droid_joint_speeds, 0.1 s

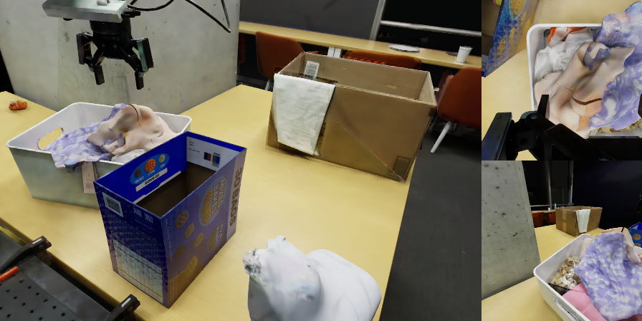R joints -2 10 15 -109 -4 119 -8, 586 132 317, 0 0 -100, -39 92 0, 88. Camera 167 -445 558, 72 44 -53, 55 -83 5

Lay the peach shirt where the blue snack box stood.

[0.04, 0.37, 0.01, 0.28, -0.11, 0.07, 0.08, 0.00]
